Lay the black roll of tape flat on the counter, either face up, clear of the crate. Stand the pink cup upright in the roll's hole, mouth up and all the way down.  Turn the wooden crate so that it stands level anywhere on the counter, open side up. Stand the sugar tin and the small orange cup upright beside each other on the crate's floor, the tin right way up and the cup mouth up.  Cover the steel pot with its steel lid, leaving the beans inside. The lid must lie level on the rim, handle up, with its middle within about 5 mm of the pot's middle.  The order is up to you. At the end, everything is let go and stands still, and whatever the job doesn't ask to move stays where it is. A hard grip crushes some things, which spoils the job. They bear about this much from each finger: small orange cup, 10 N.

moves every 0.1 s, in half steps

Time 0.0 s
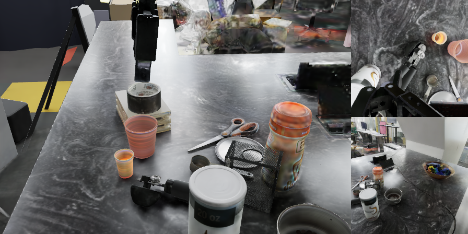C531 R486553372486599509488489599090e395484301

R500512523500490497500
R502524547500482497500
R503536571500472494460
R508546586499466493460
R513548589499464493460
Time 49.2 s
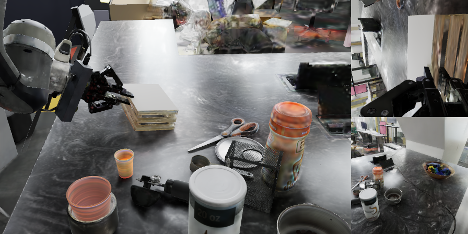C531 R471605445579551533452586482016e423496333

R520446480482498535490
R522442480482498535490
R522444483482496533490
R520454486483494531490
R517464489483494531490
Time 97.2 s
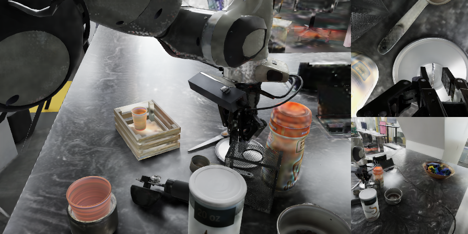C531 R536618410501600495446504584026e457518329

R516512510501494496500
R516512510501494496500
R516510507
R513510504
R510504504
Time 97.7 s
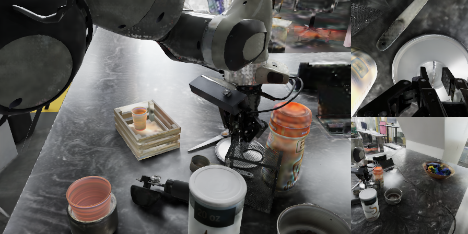C531 R537620411502600496444505583026e458518329

R507500504
R507496504
R504498504
R504498504
hold
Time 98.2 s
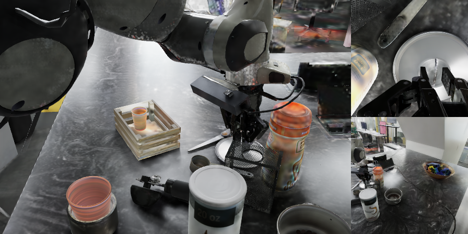C531 R539620411503600496444505582026e458519329

hold
hold
R496500501
R494498500
R494498500
R496498499
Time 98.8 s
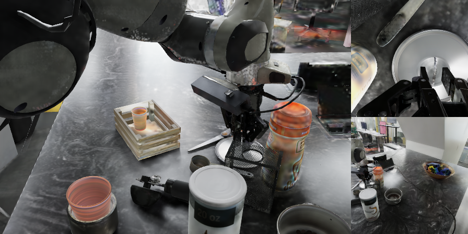C531 R539620411503600496443505582026e458519330

R497498497
hold
hold
hold
R499498499497502500474
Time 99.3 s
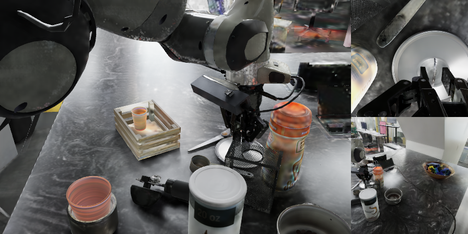C531 R538620411503600496443505582026e458519330

R500500500497502500474
R500500500500502500475
R501502501500502500490
R500504500
R500504500
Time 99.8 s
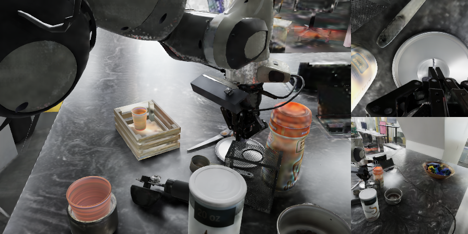C531 R538619411502600495443505582003e458520330

hold
hold
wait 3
R500488500
R500476500
R494450503
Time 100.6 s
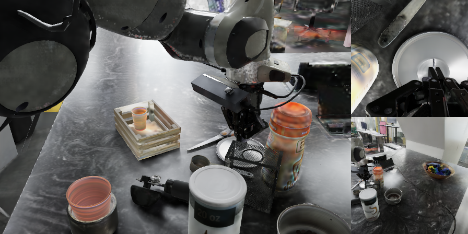C531 R539618411503600495444506583003e458519330

R487428507
R469404509
R453386507
R435370498
R425362488
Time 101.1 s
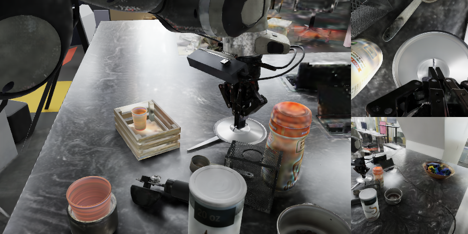C531 R537605413504600494444507583003e455515330

R421364461
R418370438
R424382406
R431394382
R447416375
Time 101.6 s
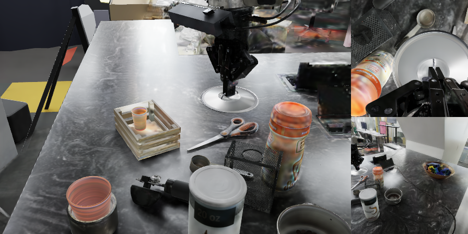C531 R527579404504600495446506584003e442501322

R457436376500494503497
R462452387501494501497
R474466393503494503497
R484474394503494503497
R492476394503494503497
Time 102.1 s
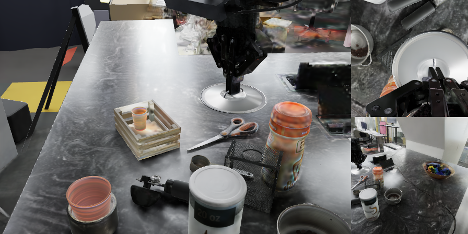C531 R526569386503600494446507584003e431493314

R505484395
R511490398
R515496402
R523506408
R530514415504496501497
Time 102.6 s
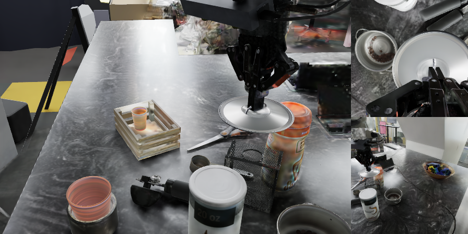C531 R533568368503600493446507584003e429491310

R535518419504496501497
R542530429506494500497
R550540437506494500497
R555550444506494500497
R559562451506494500497
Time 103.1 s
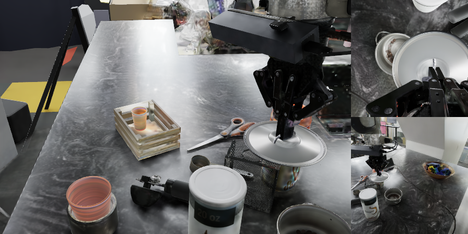C531 R541572355502600493446507584003e432492308

R560568456504492499497
R561566461504492499497
R548548471503492497497
R542538477503492497497
R538532481501492496497
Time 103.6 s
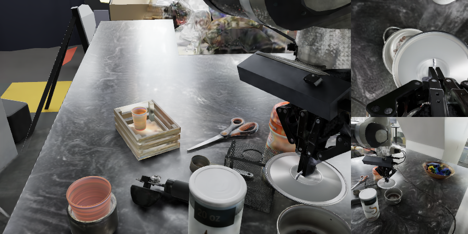C531 R550584349501600495446505584003e440496307

R534528483500492497497
R531526483500494497497
R527522484501494496497
R525518486501494496497
R523516486501492496497
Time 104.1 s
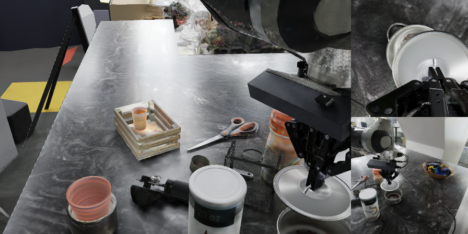C531 R554590347501600495447505584003e444498307

R521514487501492496497
R521514487503492497497
R523514486503492497497
R520510489503492497497
R517504489501494496497
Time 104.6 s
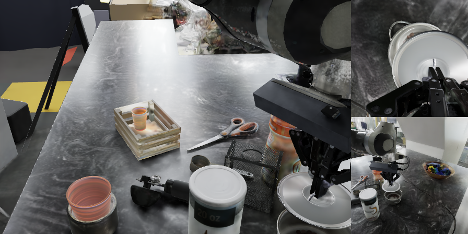C531 R555592346501600495446505584003e445499306

R514500491501494496497
R511498491501494496497
R510496493501494496497
R510498493500494497497
R507498493500494497497
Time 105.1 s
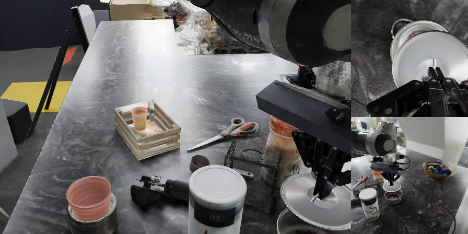C531 R557592345502600495445505584003e446499306

R504500496
hold
hold
R497502503
R496502501
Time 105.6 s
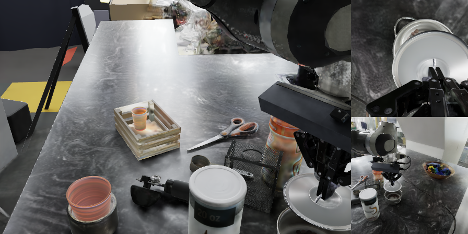C531 R557592345503600495444506583003e446499306

hold
hold
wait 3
R497510494
R496518490
R494530483
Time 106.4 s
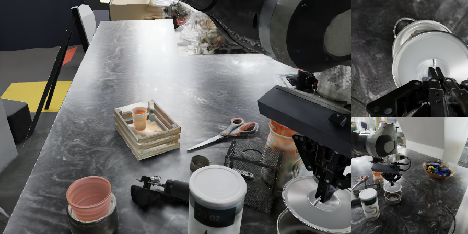C531 R557594345503600495444505583003e446499306

R494538480
R493542482
R494538483
R496528487
R497522492
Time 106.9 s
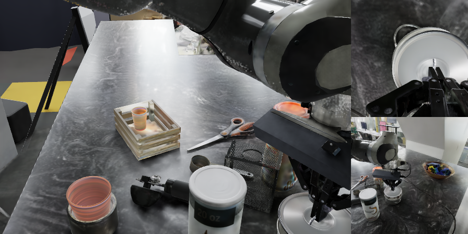C531 R556601342503600495444505583003e446500305

R499518493
R500514494
R501512493
R503510494
R503508494
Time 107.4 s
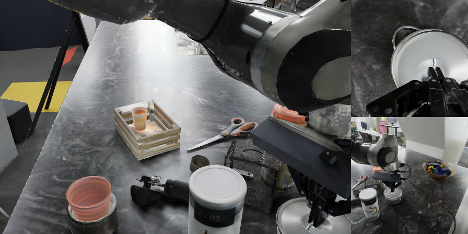C531 R555603342503600496444505583003e447500305

R503508494
R503506494
R503506494
R503508494
R501508496
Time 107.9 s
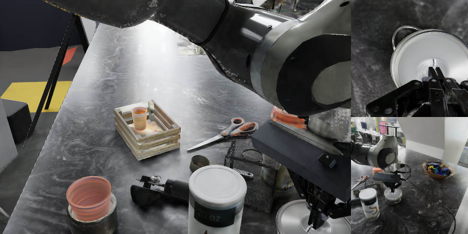C531 R556604342503600496444505583003e447500305

R501510496
R501510496
R501508496
R501508496
R501508496
R501508496
R501508496
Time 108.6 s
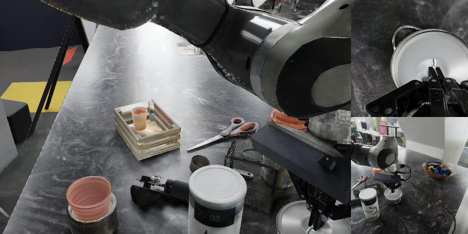C531 R556605342503600496444505583003e447500305

R500508497
R499506499
R497506500
R497504503
R497504503
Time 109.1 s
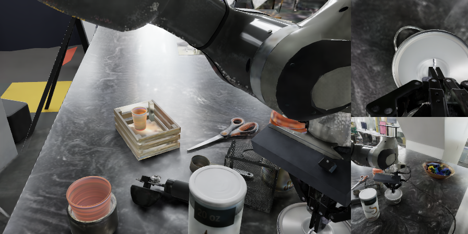C531 R556605341503600495444506583003e447500305

R499504501
hold
hold
R499502501501500501523
R499502501501500501523
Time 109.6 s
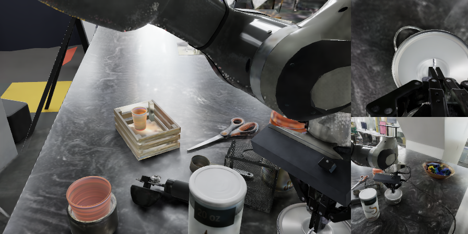C531 R556606341503600495444506583009e447500305

R499502501501500501523
R500498503501500501511
R499498504
R497498506
R499498504
R499498504
R499498504
R499498504
R499498504
R499488504
R499478504
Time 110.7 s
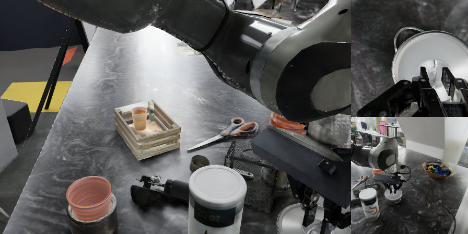C531 R556606341503600495444506582026e447500305

R493456501504502499500
R490432501504502496500
R475404495507502490500
R459380490508504486500
R429362484513506479540
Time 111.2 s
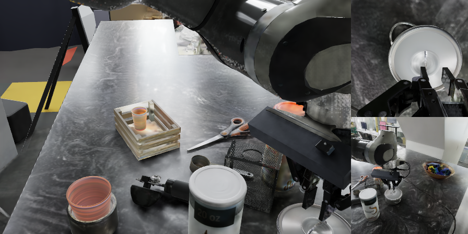C531 R555599344505600499444504583026e444498305

R402356477514506474540
R414392474510506479540
R396404465510506476540
R389410464513508473539
R387426461514508472528
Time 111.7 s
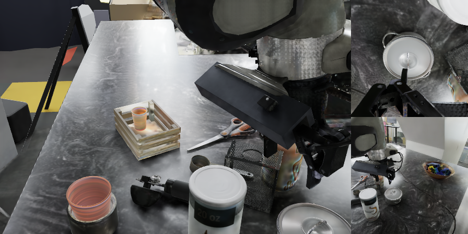C531 R542580344515598509447501585074e421487304

R384434453513508470515
R385444449511510472500
R388462446511510472500
R389476447511508472500
R394486451513508473500
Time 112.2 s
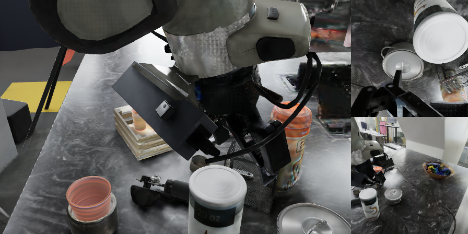C531 R523572339529594516450500587090e391485304

R415488461510506479500
R425492465508506480500
R439492471508504480500
R447496474508504483500
R452496475508504483500
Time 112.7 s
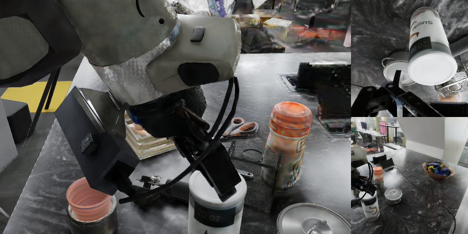C531 R511574334536591519452500588090e374488301

R457494478508504486500
R465490482507502487500
R469488483507502487500
R472486486507502487500
R473486485507502487500
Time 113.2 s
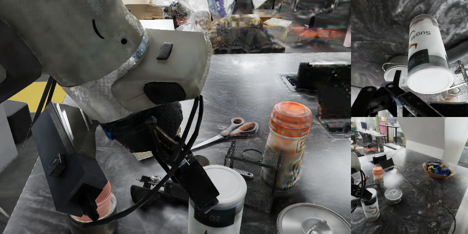C531 R507576332539590521453500588090e368490300

R472488486506502486500
R477486489506502489500
R482484490506502489500
R487482493504502490500
R490482493504500490500
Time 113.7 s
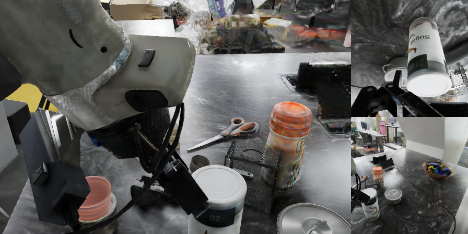C531 R504576331541589521454500589090e364492299

R491482494504500490500
R493482493504500490500
R491484494504500493500
R490488496
R494494497
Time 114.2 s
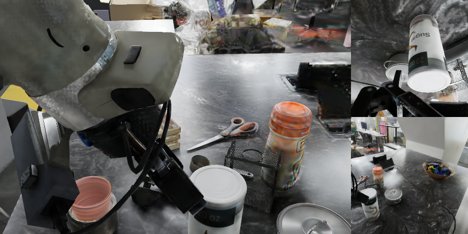C531 R503574330544587523454500589090e362493297

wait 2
R504504501
R506502503
R506502503
R511512506
R518522510
R528538514
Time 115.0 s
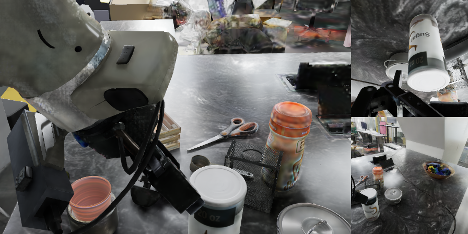C531 R503574330545586524454500589090e361493297

R537552520
R543562522
R543562525
R536548521
R533540521
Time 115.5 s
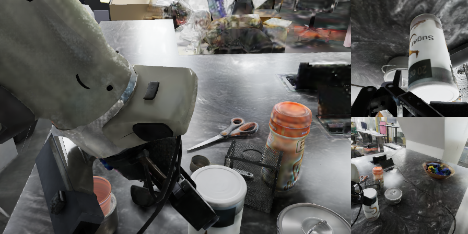C531 R508584332545586523454500589090e372489297

R531528520
R530522521
R528516520
R526516520
R527516518
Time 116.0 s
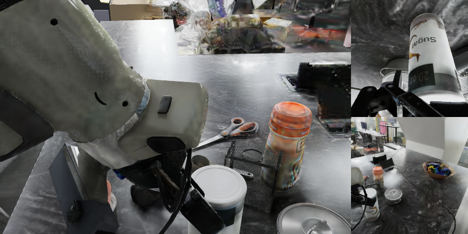C531 R510588333545586523454500589090e378487298

R527516518
R527518518
R526516520
R523512517
R520508517
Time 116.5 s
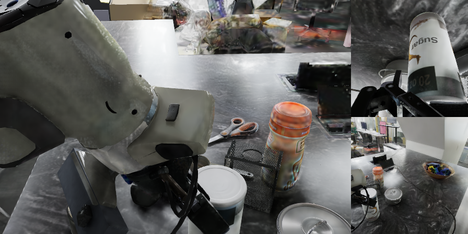C531 R512590334545586523454500589090e382486298

R517504514
R516500513
R516500513
R516500513
R514502511
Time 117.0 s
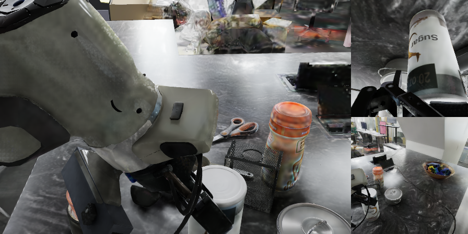C531 R513590335545586523454500589090e383486298

R510504510
R506504506
hold
hold
R497496497
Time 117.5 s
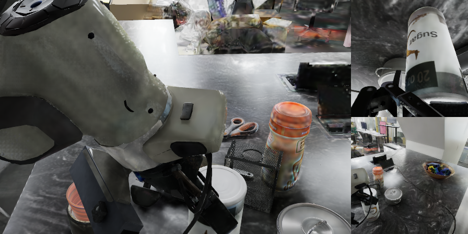C531 R514591337544587523454500589090e386485299

R497496497
R497496497
R497496497
R496496496
R496498496
R496498496
R496498496
R496498496
R496498496
R496498496
R496498496
R496500496
R496502496
R496502496
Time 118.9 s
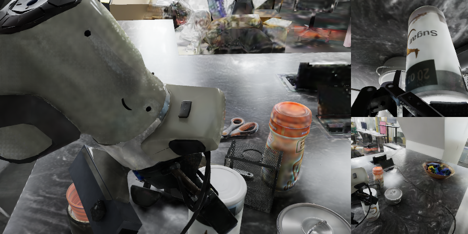C531 R514590336544587523454500589090e385485299

R497502497
hold
hold
R501500499500502500460
R500500500500502500460
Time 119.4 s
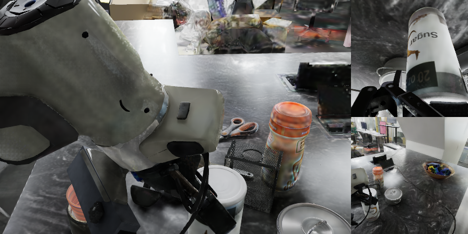C531 R514590336544587523454500589089e385485299

R500500500500500500460
R499500501500500500460
R500500500500500500460
R500500500500500500460
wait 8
R500490500
R500480500
R494460503
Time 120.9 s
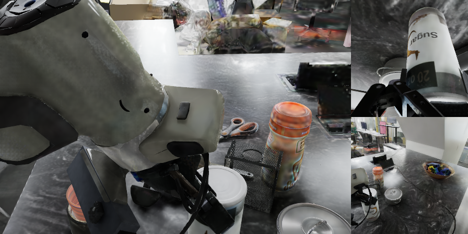C531 R514590336544587523454500589076e384486299

R489442506
R476418513499496499490
R468400521500496497490
R454390536500494497490
R444388549500492497490
